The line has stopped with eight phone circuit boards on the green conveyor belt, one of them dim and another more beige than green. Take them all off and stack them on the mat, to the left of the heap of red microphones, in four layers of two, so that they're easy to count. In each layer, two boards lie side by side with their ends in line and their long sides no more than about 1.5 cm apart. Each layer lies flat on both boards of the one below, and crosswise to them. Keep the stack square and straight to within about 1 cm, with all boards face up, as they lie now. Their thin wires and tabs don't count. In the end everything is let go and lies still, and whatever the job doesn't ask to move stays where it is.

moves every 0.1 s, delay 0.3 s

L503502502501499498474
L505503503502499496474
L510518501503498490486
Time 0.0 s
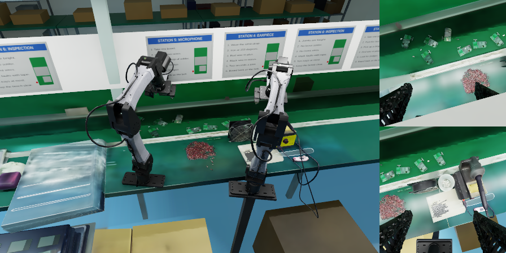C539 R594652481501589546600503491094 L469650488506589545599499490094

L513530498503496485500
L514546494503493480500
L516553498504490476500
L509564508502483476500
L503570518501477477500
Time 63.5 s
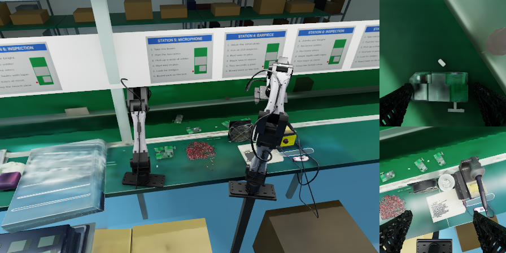C539 R594652481501589546600503491094 L420727551464592514540502592093

L495506487498500497500
L495507487497500497500
L495507487497501497500
L495507487497501498500
L495507488496500498500
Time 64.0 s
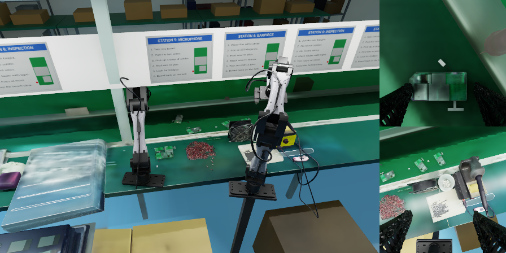C539 R594652481501589546600503491094 L420727551465592517540498592093

L495507489496500499500
L496507489495500500500
L495507489495500500500
L495507489495499501500
L495507489495499501500
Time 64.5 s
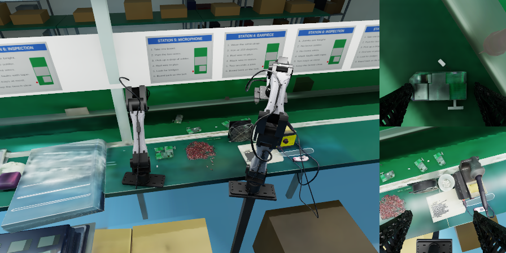C539 R594652481501589546600503491094 L420726551467592520541495591093

L495507489495499501500
L495507489495499501500
L495507489495499501500
L495507489495499501500
L495507489495499501500
L495501495497499507500
L495495501499498513500
L496494501498499515500
L500495501497500516500
L504499502496501513500
L509502504496502510500
L511504505496502507500
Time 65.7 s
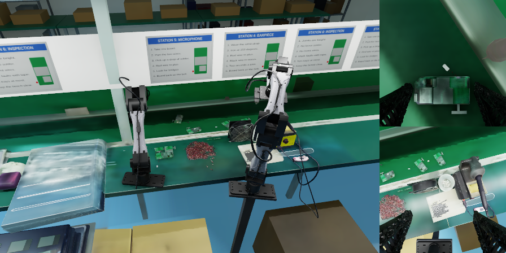C539 R594652481501589546600503491094 L417726550461590518539499592093

L511502505497502505500
L510502504497502501500
L510503502497502499500
L509503499497502498500
L508503498497502497500
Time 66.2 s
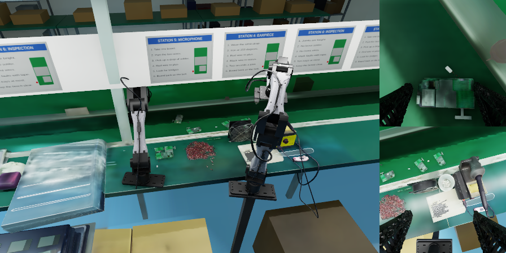C539 R594652481501589546600503491094 L417727549455588515539504592093

L508502497497502497500
L507502495496501497500
L507502495496501497500
L507502495496502497500
L507501495496502497500
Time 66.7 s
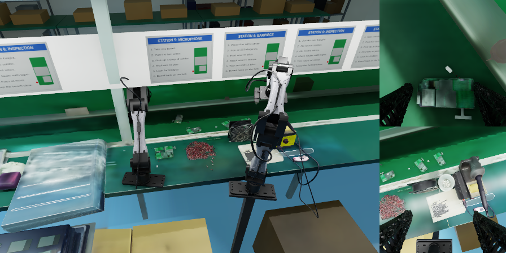C539 R594652481501589546600503491094 L417727549455588515539504592093

L507502495496502498500
L507501495496502498500
L507501495496502498500
L507501495496502498500
L507501495496502499500
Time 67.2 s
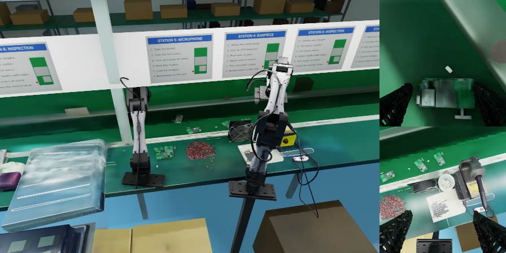C539 R594652481501589546600503491094 L417727549457589515539504592093

L507501496496502499500
L506502496497501499500
L503502497
L502502499
L502502499
L502502499
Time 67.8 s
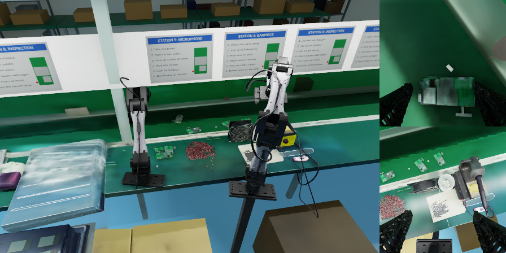C539 R594652481501589546600503491094 L417726549458590513540505592093

L502502500
L501502500
L501502500
L501502500
L501502500
L501502500
L501502500
L501502500
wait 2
L501498500
L501495499
L501494500
L502494502500501499500
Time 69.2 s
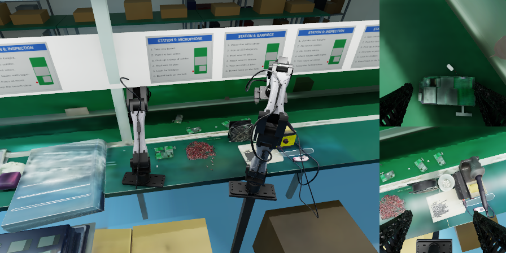C539 R594652481501589546600503491094 L417726548458590513540505592093

L506496503501502496500
L508498504503503493500
L507499506504502492500
L506499507505502492500
L505499506505502492500
L504499505505502491500
L504499505505502492500
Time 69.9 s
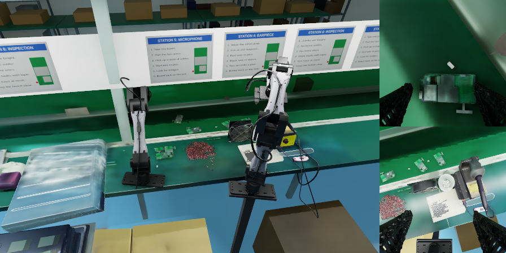C539 R594652481501589546600503491094 L418726548459590512540506592093

L504499505505502493500
L504499506504502494500
L504499506504502494500
L504499506504502494500
L504499506504502494500
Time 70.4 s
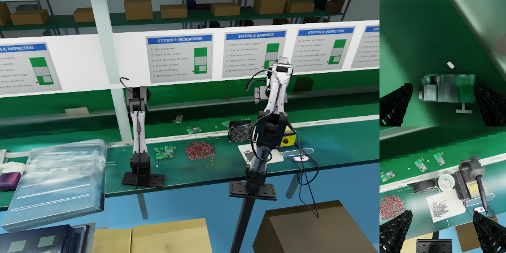C539 R594652481501589546600503491094 L418726548461591512540505592093

L504498506504502495500
L504498506504502496500
L504498505503502497500
L504497505502502498500
L504497505
